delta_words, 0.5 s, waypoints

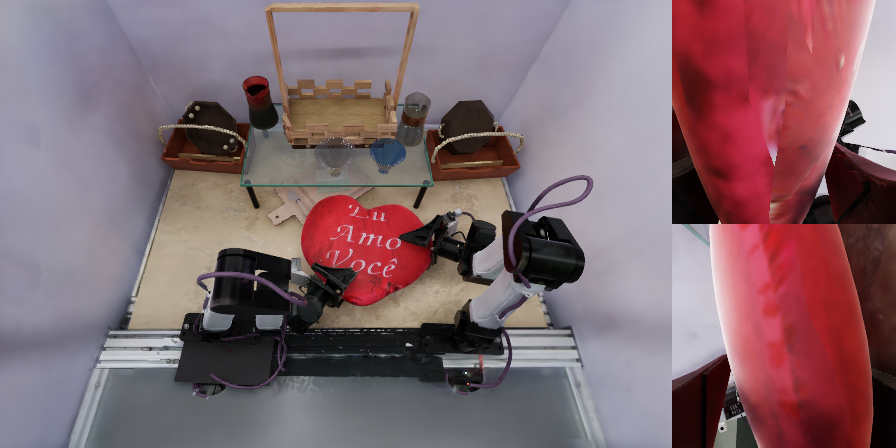R 200 800 374, -83 26 50, 21 97 -15, 85. L 44 803 281, 56 22 80, 13 -98 17, 70. Camera 857, 1 88 48, 100 -1 0

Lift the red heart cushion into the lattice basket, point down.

R left 2 up 1 away 1 tipaway 0 close 1 L left 1 down 1 away 1 tipleft 1 close 40
